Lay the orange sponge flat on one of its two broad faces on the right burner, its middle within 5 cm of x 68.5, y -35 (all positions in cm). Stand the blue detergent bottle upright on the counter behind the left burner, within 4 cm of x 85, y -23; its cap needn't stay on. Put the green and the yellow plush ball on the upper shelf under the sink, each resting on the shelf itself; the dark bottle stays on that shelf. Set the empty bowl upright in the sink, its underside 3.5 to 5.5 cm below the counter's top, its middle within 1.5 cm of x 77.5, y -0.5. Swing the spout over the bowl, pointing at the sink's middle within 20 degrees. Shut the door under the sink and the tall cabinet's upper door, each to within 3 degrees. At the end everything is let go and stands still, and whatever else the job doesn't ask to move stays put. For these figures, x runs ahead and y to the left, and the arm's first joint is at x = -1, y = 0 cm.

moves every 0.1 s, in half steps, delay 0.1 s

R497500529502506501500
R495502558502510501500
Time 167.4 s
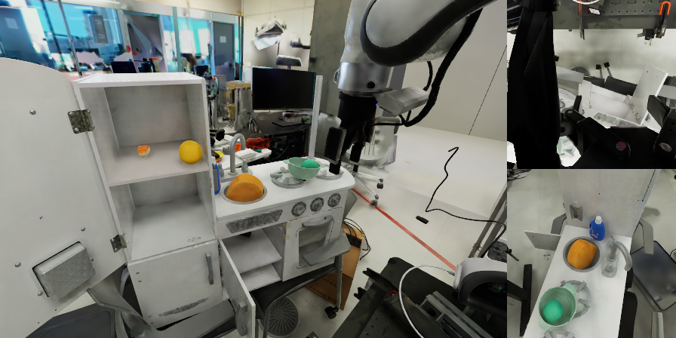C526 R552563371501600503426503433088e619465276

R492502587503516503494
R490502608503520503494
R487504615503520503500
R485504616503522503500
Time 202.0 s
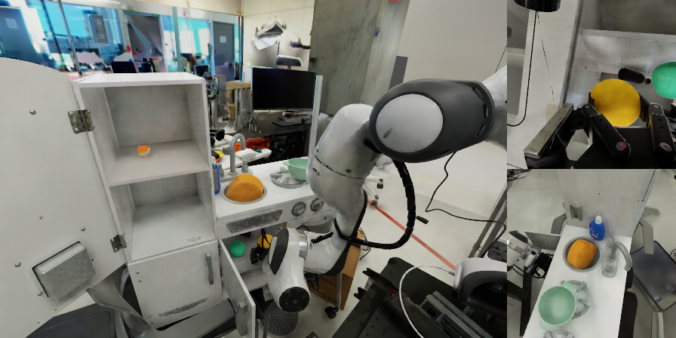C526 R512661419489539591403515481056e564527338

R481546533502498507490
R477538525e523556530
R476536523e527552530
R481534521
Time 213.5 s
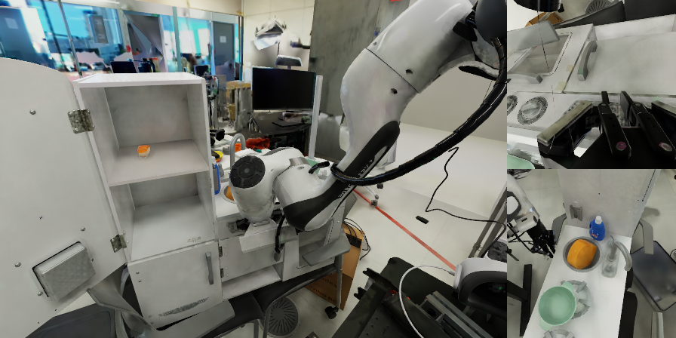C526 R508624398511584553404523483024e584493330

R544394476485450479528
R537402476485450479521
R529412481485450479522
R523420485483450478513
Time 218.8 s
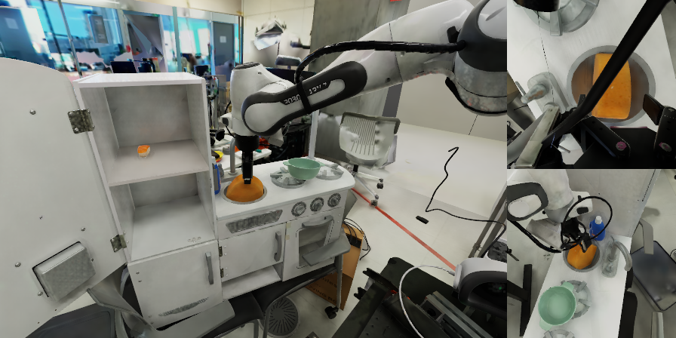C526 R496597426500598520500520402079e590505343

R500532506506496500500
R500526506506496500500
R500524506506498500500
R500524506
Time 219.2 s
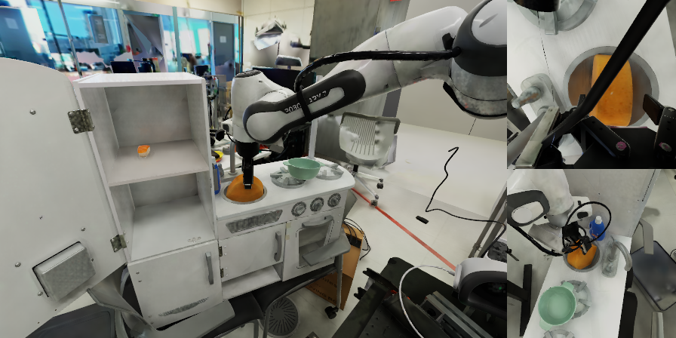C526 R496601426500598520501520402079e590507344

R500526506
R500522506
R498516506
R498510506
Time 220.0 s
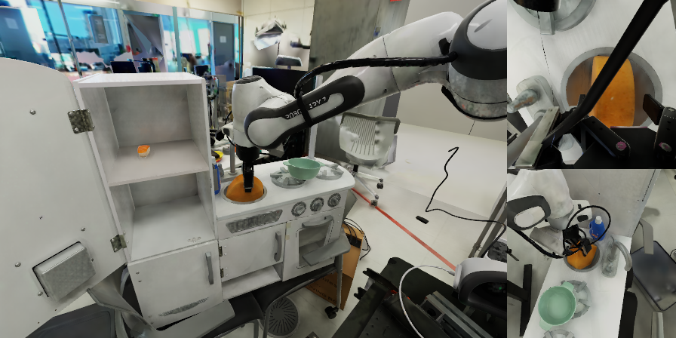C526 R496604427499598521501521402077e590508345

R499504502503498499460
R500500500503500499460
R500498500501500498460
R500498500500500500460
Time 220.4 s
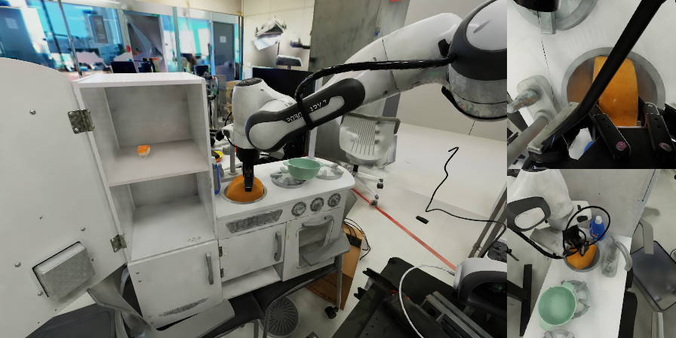C526 R496605427499597522502522403040e590508345

R500498500500500500460
R500496500500500500460
R502496501500500500460
hold
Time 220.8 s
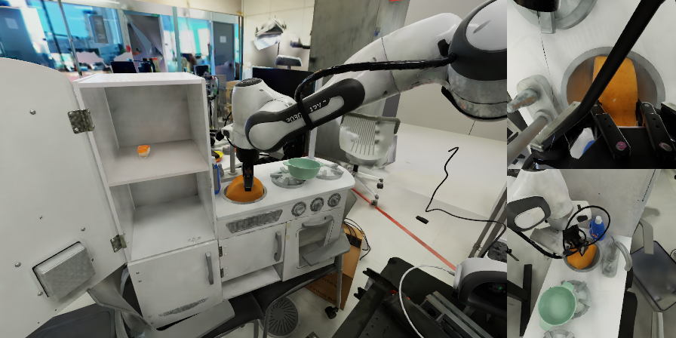C526 R496605427499597522502522403040e590508345

hold
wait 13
R497470497
R493438495
R491392495497502501490
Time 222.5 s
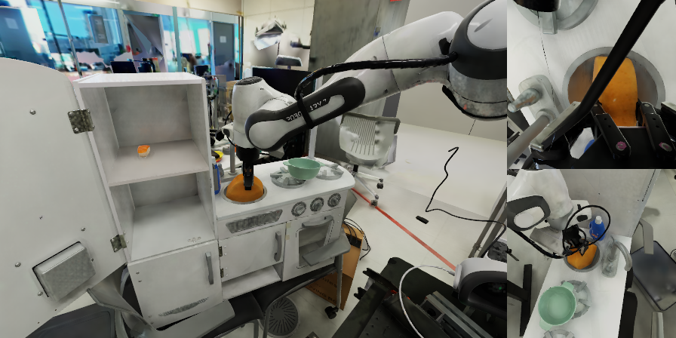C526 R496602427499597523501523403040e590506343

R490358492
R494336493489510506490
R500332496480518514490
R520356504473524520490
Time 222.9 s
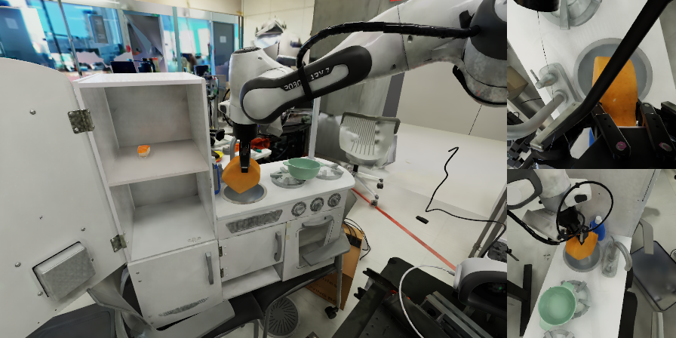C526 R493584425497598521497521402040e591501340

R540384513469528524490
R561426524466532527490
R575454529462534530490
R585478529462534530490e570498519
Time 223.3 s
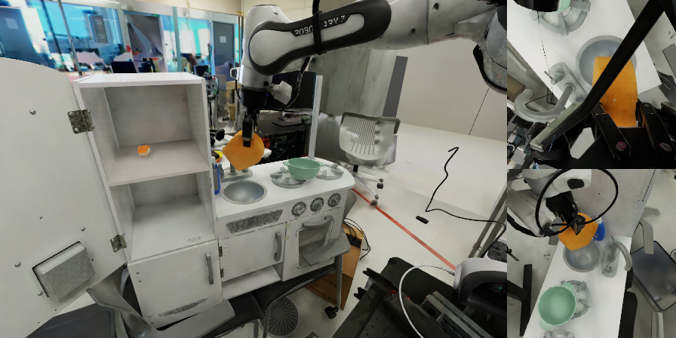C526 R499564427485599508479505402040e596496339

R590488529462536530490e576496515
R593494526464534531490
R596496523467534530490
R568496512477522521490
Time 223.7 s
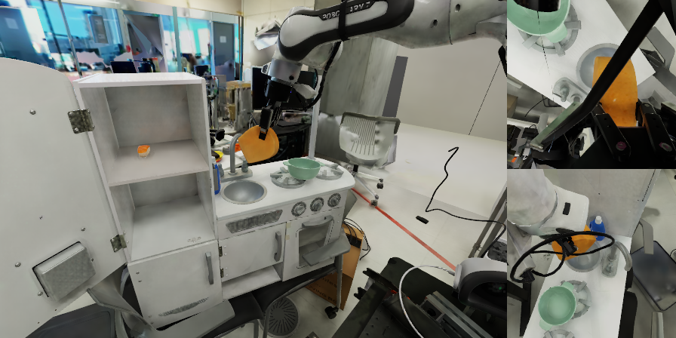C526 R512563432470595494462482409040e606496341

R567496515479524522490
R564496517478526524490
R549496513482520519490
R562498522479524522490
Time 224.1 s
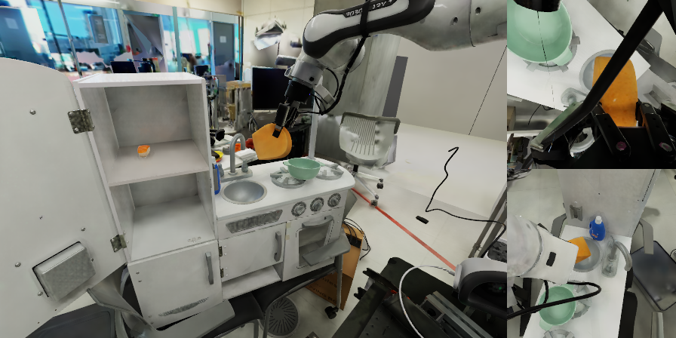C526 R523563434460591488454468417040e615496342

R566498528477526525490
R551498522481522522490
R557502531478524524490
R561504537476528527490
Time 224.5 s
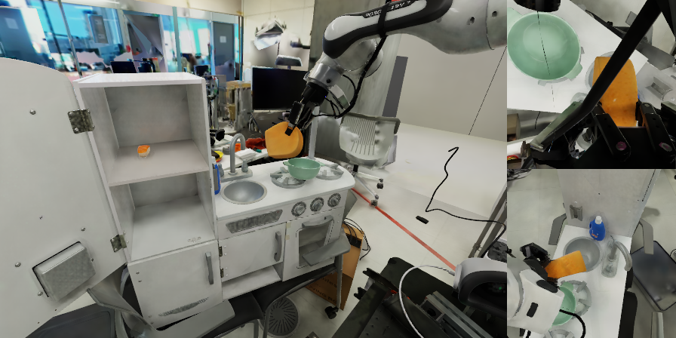C526 R533564438451586485448457426040e622497342

R546502531480522524490
R554502538477524525490
R559502542476526529490e546540520
R547498538479522526490e538536517
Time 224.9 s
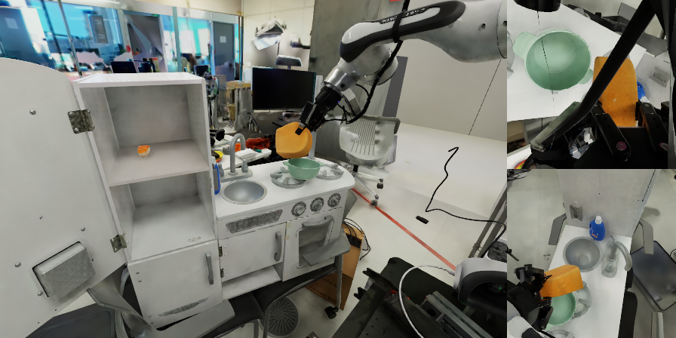C526 R541565442440578483444444439040e628499343

R557498546477524525490
R565500553476526527490
R553498546478522524490
R562500550476522527490
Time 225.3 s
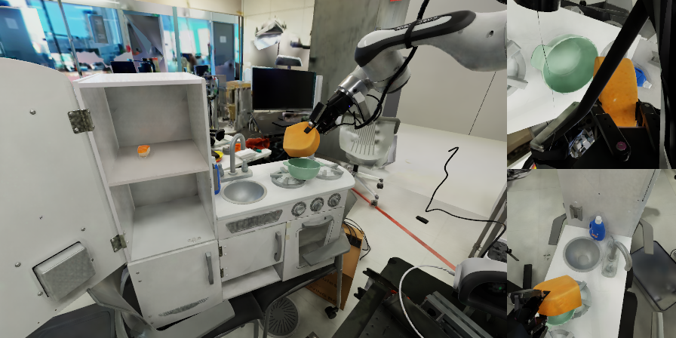C526 R548566447432571484443434450040e632502344

R568500552474524528490
R558498544477520525490
R567500550475522527490
R572500552474524528490
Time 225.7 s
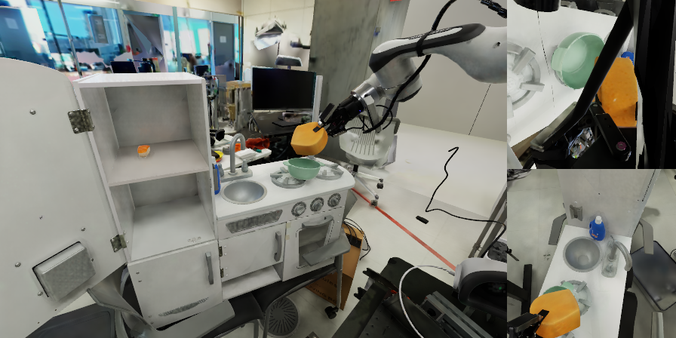C526 R558568453422561486446423466040e638508346

R562498546477522525490
R569500548476522527490
R575504551473524530490
R564502544477520525490
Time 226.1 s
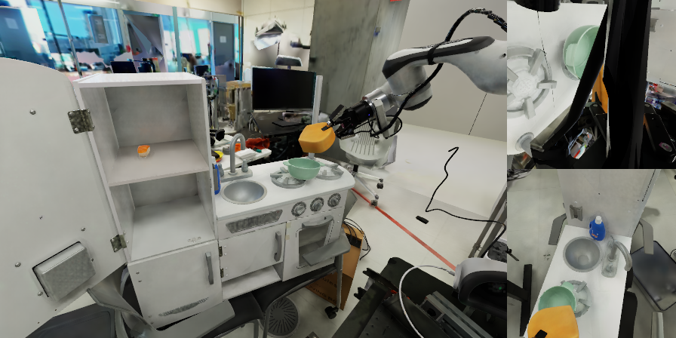C526 R567569459415551491451415481040e642514348

R562524544480518524490
R559544540481518522490
R556556539481516522490
R542542529486512520490
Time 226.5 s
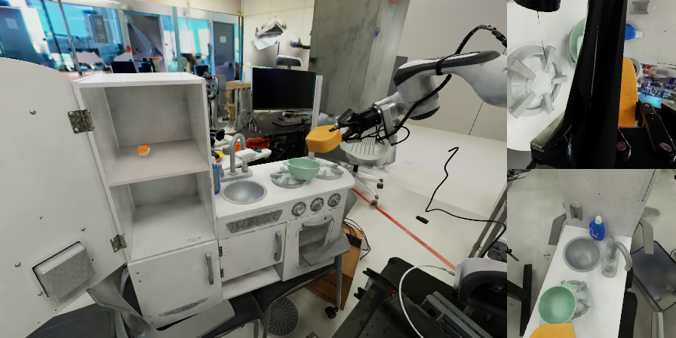C526 R575574464410544495457410494040e645521349

R530542522490508515490
R522538515494504510490
R516536513497502507490
R516536513498500506490
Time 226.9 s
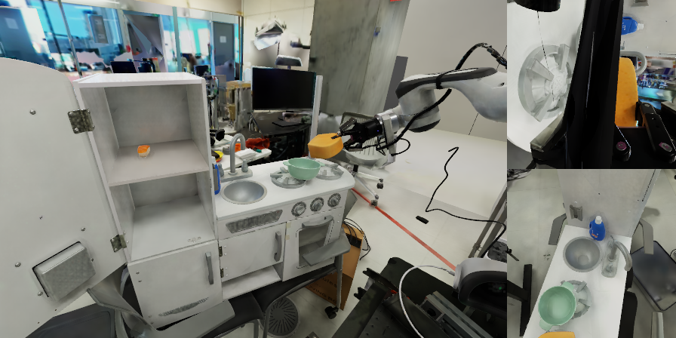C526 R577581465408540496460408499040e646526351

R516534513
R516532513
R515530512
R513528510
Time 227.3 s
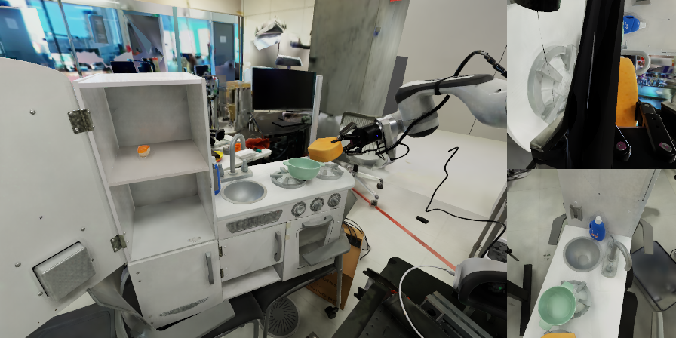C526 R577585466408539497461408500040e646529351

R513528510
R515528510
R515524510
R515520510
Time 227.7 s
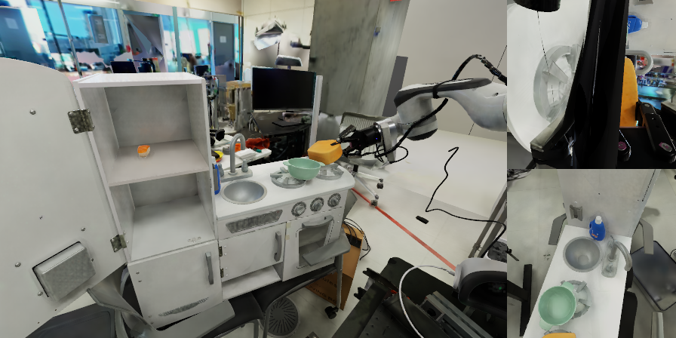C526 R577587466408538497462408500040e646530352

R513514510
R514512508504498501540
R514512508504498501540
R514512508502498501540
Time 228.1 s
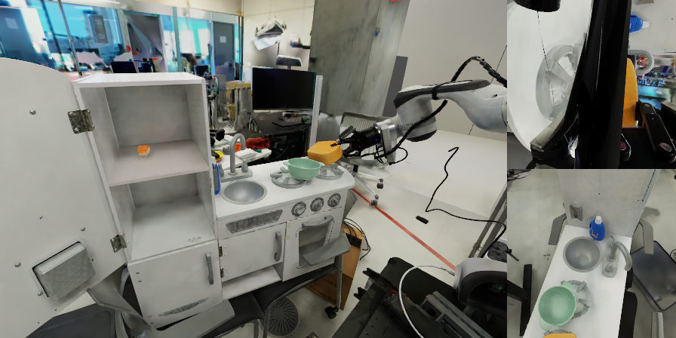C526 R577588466408538497462408500047e646532352

R514510508501498503532
R512504509501500503523
R508500507501500503513e494506504
R502496505
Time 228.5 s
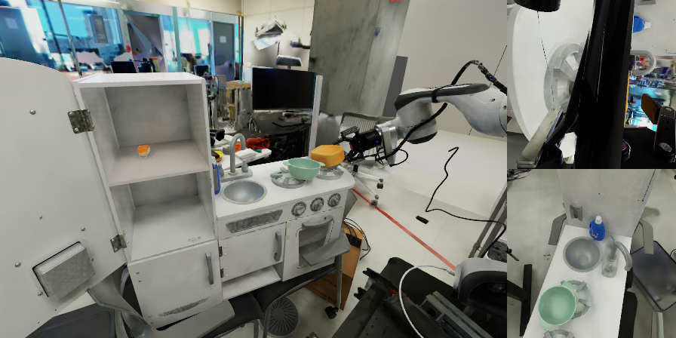C526 R579590467407538496462407499077e646534353

R499492502
R497492501
R498494499
hold
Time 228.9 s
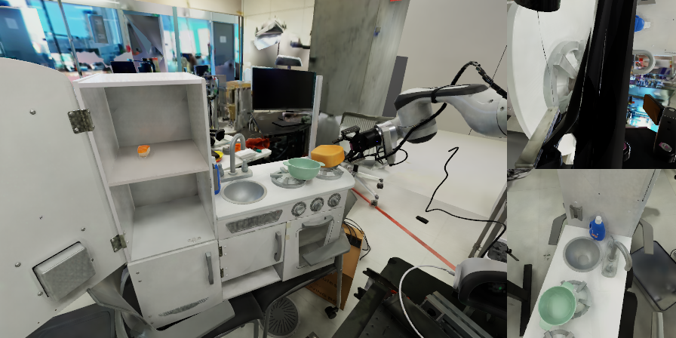C526 R579589467407537496463407498079e645535353

R501498496
R504498495
R501498496
R501498496
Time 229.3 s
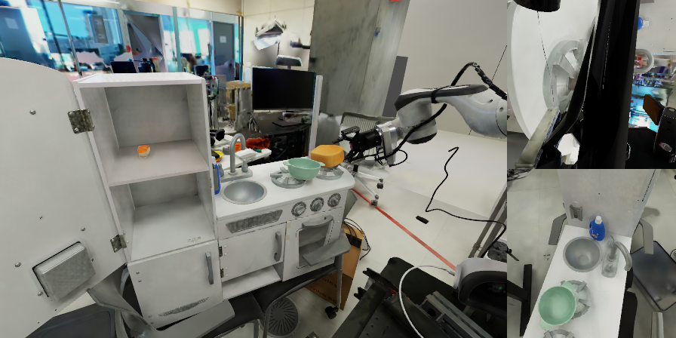C526 R579590468407536497464407499079e645535353

R500498496
R500498496
R498500495
R498502495
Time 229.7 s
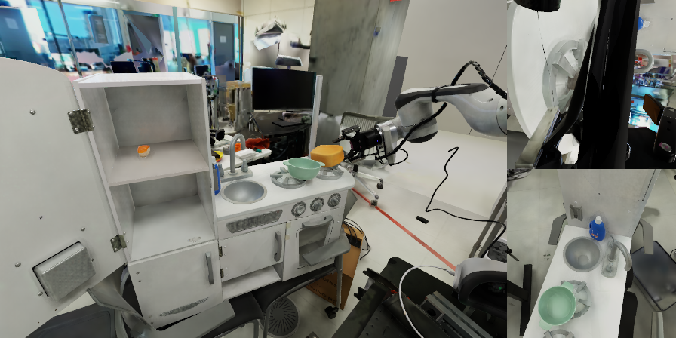C526 R579589468407537497463407498079e645534353

R500502496
hold
hold
hold
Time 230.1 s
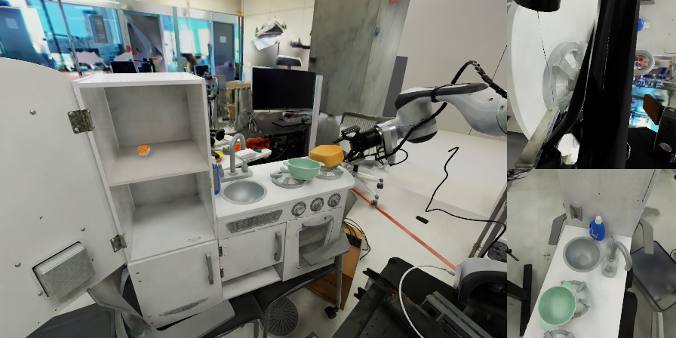C526 R579589467407537496463407499079e645534353

hold
R532498502
R561496502
R559496502
R571464504
R575436506
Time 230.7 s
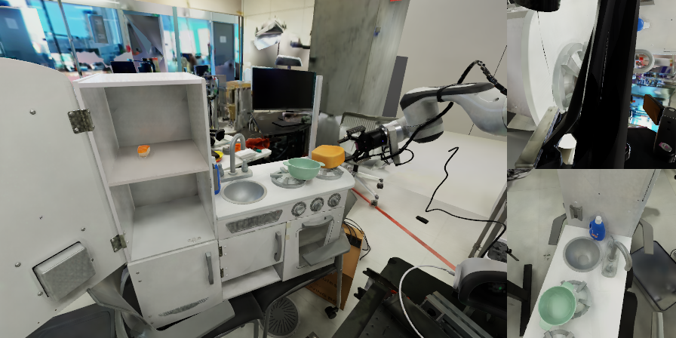C526 R586588467407537497463407500079e647533352

R549402502506494496500
R523380496508490490500
R487398484514480482494
R463426475518472475494
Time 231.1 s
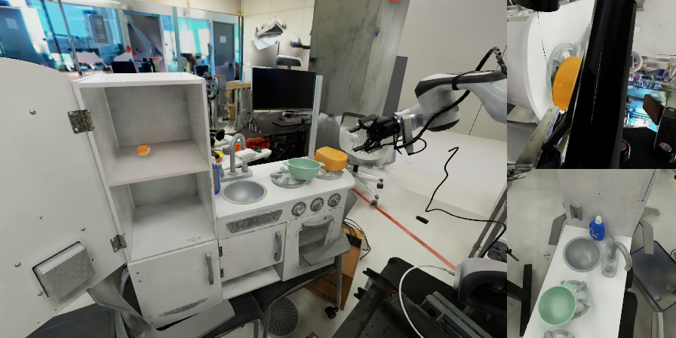C526 R593576466408538495462408495079e648530351

R451466470522466470492
R448492469528464468500
R450510470529462469493
R455518467529462469500
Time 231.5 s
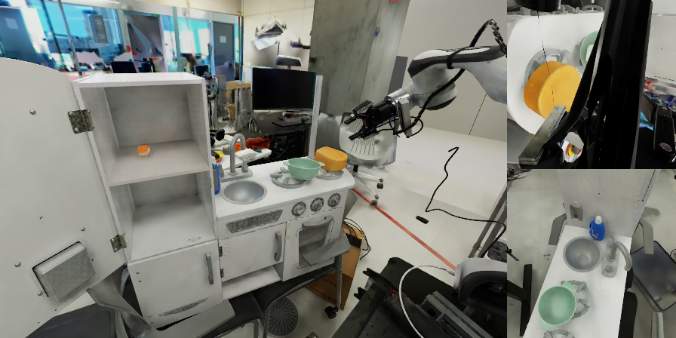C526 R585567461415551486453415478069e643522351

R458522464528462468492
R460522461528462466495
R460522461530462467492
R459520462531462465500
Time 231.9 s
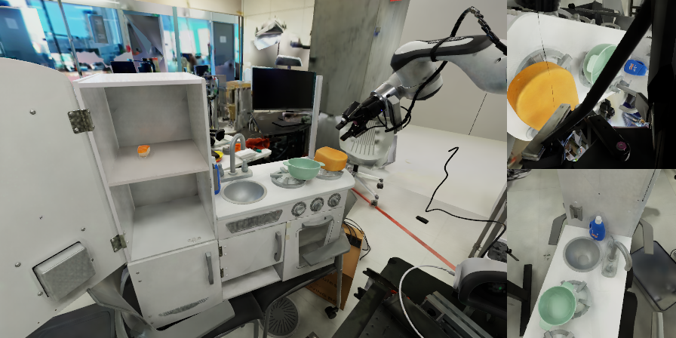C526 R576569454428565478448427456060e637516350

R460520465533462466493
R459520469533462464500
R458520471535462464492
R458520471535462464500
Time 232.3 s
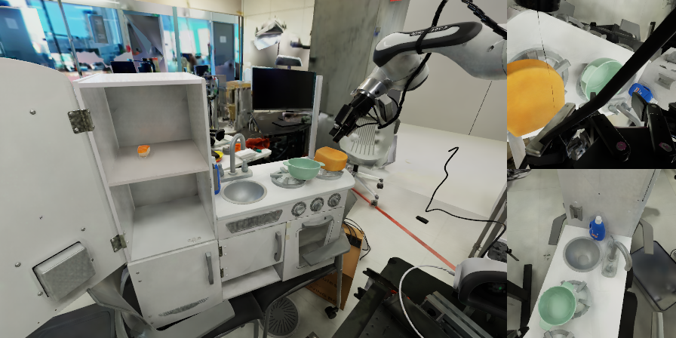C526 R569570449441577475448440439052e633509348

R456518470535462466493
R456516470535462466500
R455514472536462467493e452436464
R455512472536460467500e451438461
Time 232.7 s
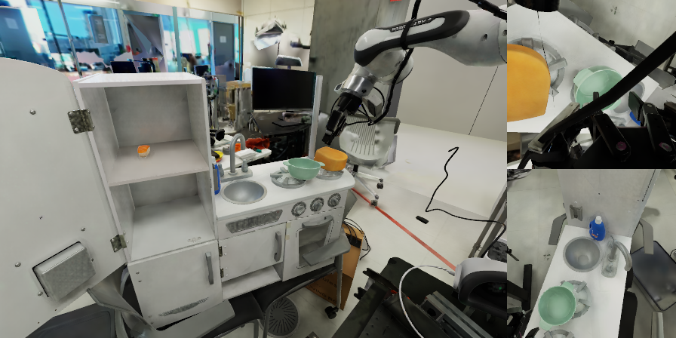C526 R561573443459589478455459421044e627500344

R455510472536460467493
R453508473536460467500
R450508474536460469494
R452510479533462470500
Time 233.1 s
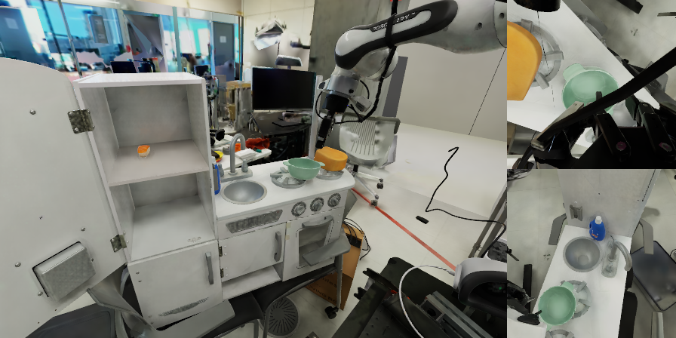C526 R554574437476596485466477409037e621493339

R458508486528468477500
R462508492524474482500
R468508500520478486500
R471506504520482488500
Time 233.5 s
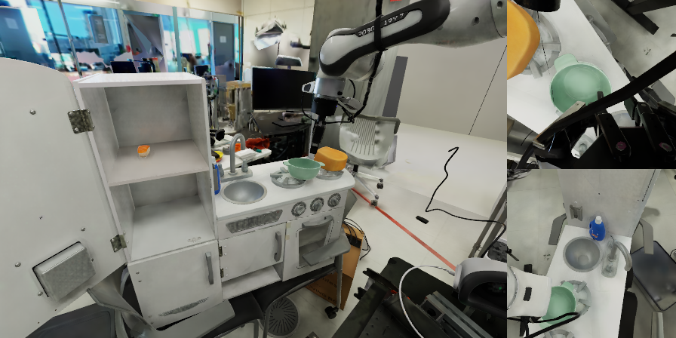C526 R550577433488599492476489404034e617489336

R469504507516484491500
R467502507516484491500
R465500508516484493500
R465500508516484493500
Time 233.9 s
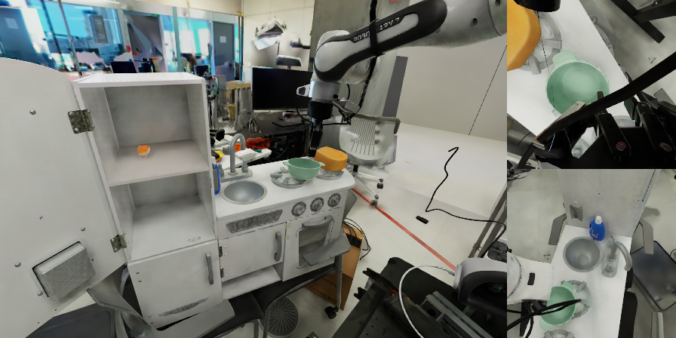C526 R548578432493600495480494402034e615488335

R467498508515486495500
R470496510512488496500
R474494511511490498500
R477492515511492498500
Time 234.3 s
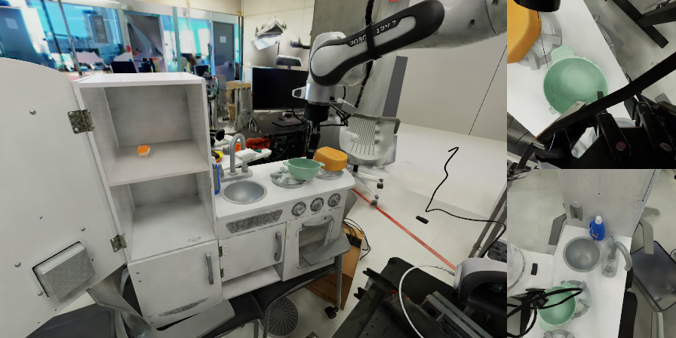C526 R547579431495600497483496402034e614488334

R477490515511494500500
R477490515509494499500
R475490514509494499500
R477492510507494498500
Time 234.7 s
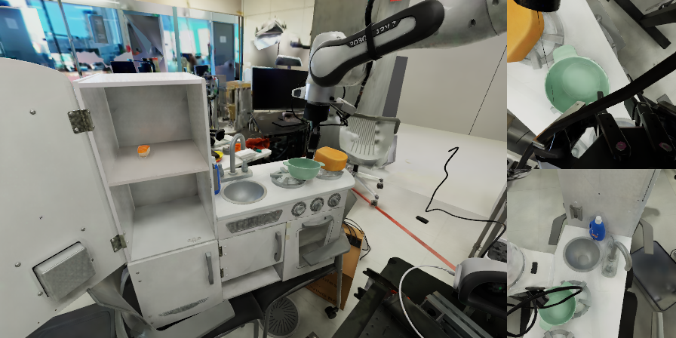C526 R546579432496600499484498401034e613488334

R482494508504496500500
R491496507
R497496507
R502498507
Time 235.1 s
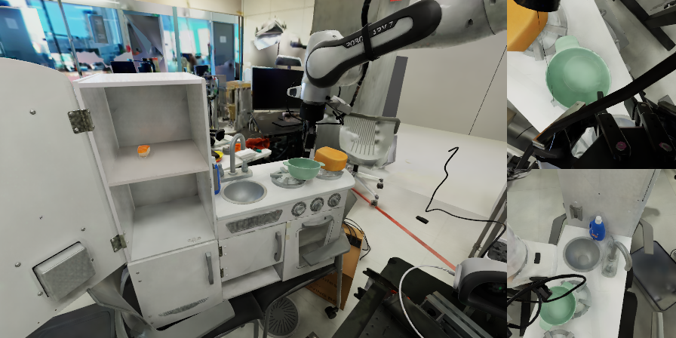C526 R544578432496600501487501401034e612487334

R500500504
hold
R500504500
R498504499
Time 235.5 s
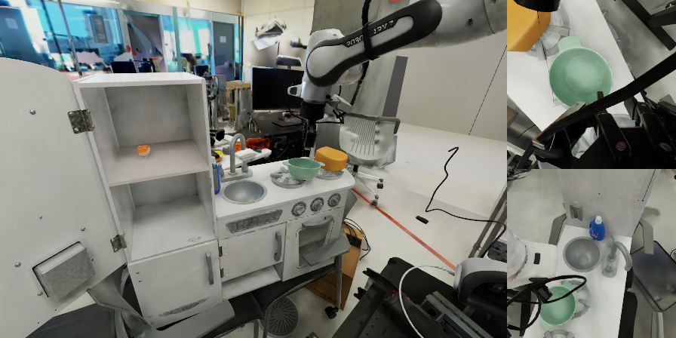C526 R544578433496600502486501401034e612488334

R498504499
R498504499
hold
hold
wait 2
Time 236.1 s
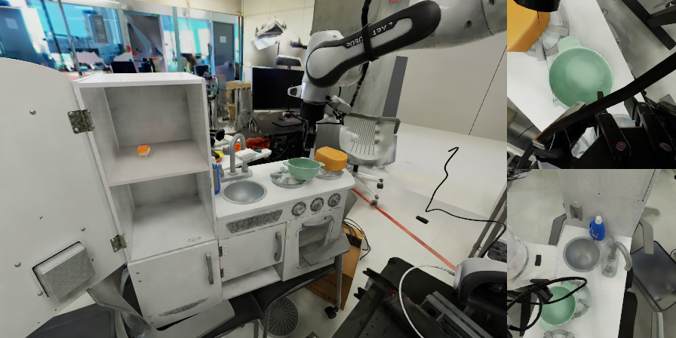C526 R544579433496600501486501401034e613488335

hold
hold
R501522492
R502542488
R504544489
